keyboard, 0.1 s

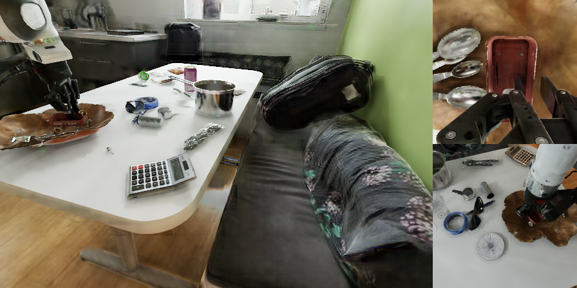R -431 265 609, 3 99 12, -9 -11 99, 28. Camera 319, 2 50 86, 100 -4 0

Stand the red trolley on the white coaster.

> x3
